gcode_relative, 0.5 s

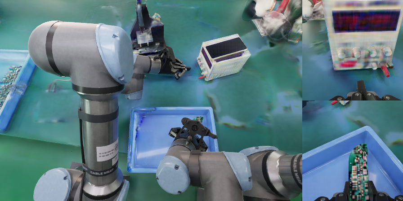R 251 -90 95, 53 -21 -82, -37 -93 0, 32. L 585 -63 38, 30 -84 -45, -94 -34 0, 1. Camera 85 -9 764, 39 13 -91, 15 -99 -7

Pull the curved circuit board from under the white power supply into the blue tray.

T1 G91 G1 X-8.8 Y5.0 Z-42.7 A0.0 B0.0 C0.0 S0.0
T2 G91 G1 X0.0 Y0.5 Z-0.2 A0.0 B0.0 C0.0 S0.0
